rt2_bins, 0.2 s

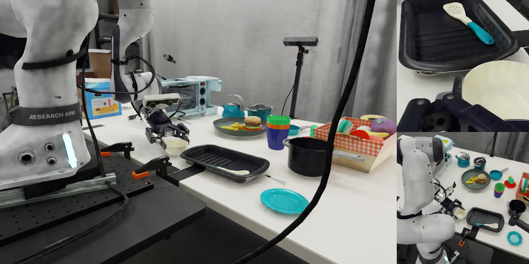R 335 -13 34, -16 -93 -34, -99 17 0, 82. Camera -133 -615 296, 66 70 -28, 73 -68 0

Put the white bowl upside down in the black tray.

0 128 128 147 128 126 127 134
